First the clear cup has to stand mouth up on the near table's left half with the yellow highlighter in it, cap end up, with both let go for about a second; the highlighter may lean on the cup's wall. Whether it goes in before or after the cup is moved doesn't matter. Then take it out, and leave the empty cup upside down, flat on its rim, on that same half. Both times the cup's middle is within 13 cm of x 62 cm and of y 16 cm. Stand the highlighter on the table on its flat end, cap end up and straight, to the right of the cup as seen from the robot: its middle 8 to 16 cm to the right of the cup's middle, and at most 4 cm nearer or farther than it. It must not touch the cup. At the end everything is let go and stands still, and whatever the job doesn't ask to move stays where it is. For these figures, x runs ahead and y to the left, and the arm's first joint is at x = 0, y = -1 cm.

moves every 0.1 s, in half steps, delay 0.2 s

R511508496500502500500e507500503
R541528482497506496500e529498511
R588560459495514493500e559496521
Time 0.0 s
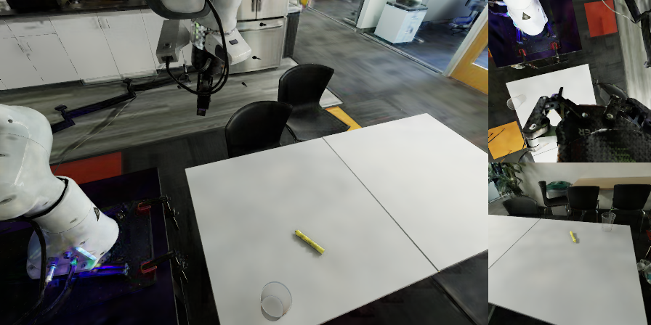C546 R468593388475596513494486599088e381502326

R636600423490522490500e598498532
R673640385484528489500e638504539
R691678351480532490500e670516538
R641638387485522495500e638516528
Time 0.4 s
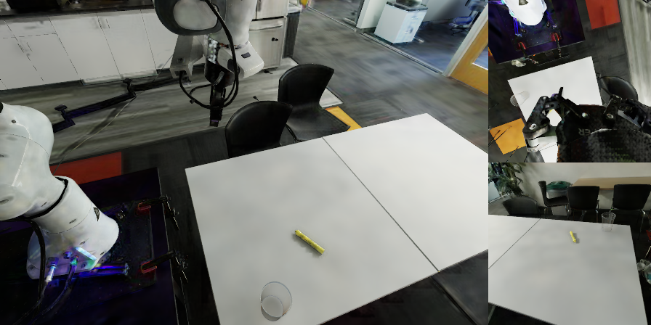C546 R481601382481597512501488599088e387502328

R638654369482522493500e651530524
R641668344480520490500e662546516
R610626375482514491500e624540509
R603652346480516492500e640556499
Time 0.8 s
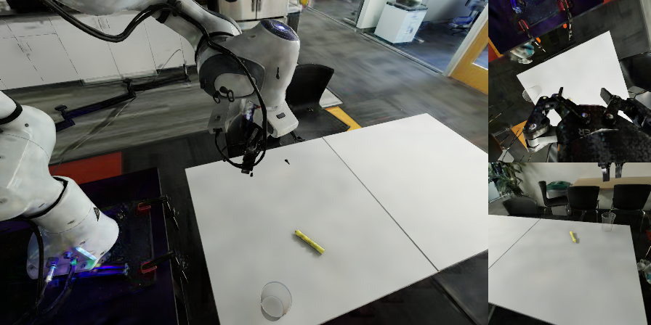C546 R502626361487599506515496599088e408504332

R591670330480514492500e647572490
R578690306478514490500e655588478
R555646353482510493500e619572481
R539642362485506495500e610578477
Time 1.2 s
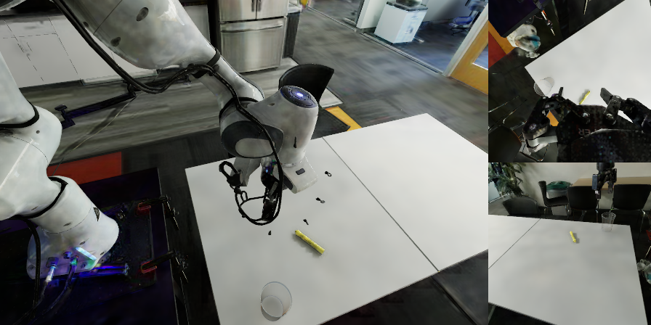C546 R515649336493600498523504597088e426511332

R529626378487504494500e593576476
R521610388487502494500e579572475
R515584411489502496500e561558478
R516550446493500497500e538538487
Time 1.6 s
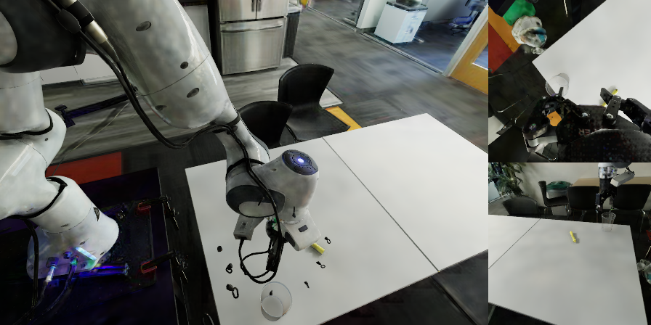C546 R519671314495599490528511595088e442521328

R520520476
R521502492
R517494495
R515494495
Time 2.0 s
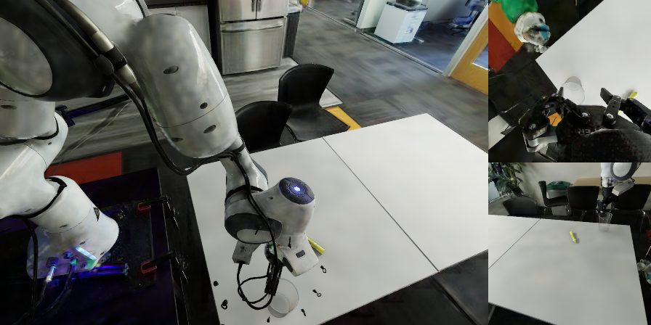C546 R518681306495599488529513595088e448527326

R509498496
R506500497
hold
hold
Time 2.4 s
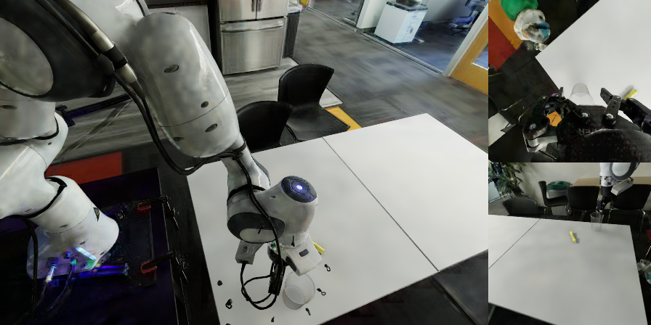C546 R521680306497599487528513595088e448528326

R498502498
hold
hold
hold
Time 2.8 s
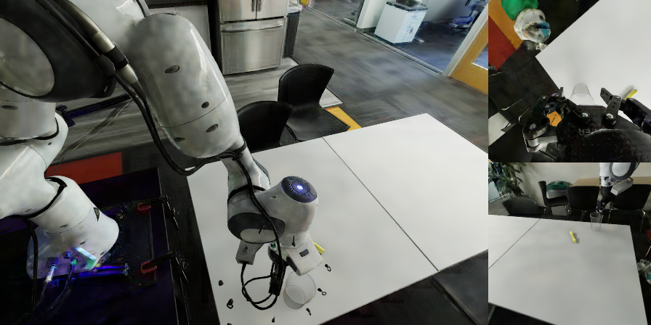C546 R521680306496599487528514595088e449528326

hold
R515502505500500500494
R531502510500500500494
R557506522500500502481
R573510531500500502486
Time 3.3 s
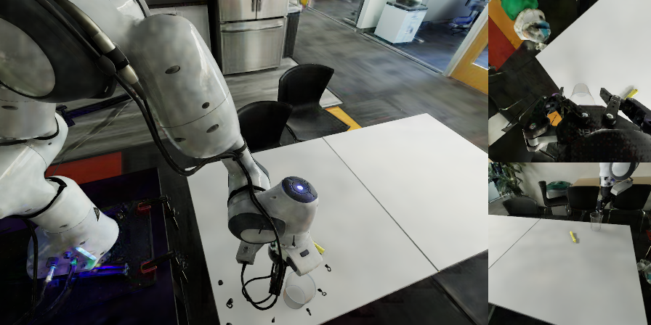C546 R521680306497599487529514595084e449528326

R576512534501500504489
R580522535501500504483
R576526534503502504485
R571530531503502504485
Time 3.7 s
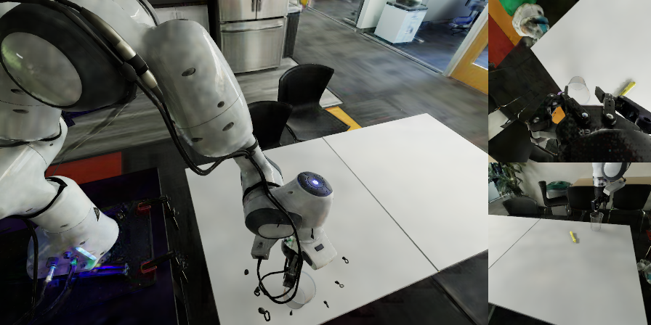C546 R531680308498599486528515595067e452532327

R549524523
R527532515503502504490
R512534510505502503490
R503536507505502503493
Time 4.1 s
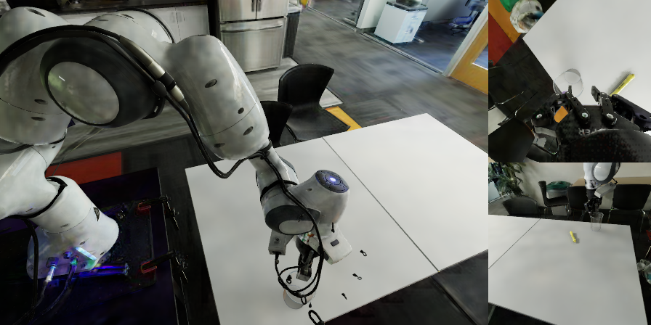C546 R540683311497599485528515595051e457538329

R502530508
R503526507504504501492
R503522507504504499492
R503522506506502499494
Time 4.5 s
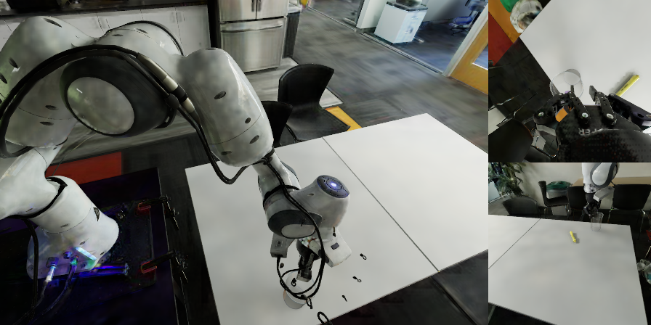C546 R541688311496599484527516595041e459542329

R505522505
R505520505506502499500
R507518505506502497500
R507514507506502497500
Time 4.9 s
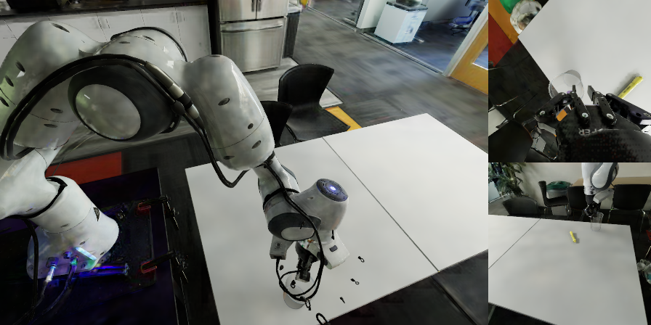C546 R540691311495599484528517595034e460544329

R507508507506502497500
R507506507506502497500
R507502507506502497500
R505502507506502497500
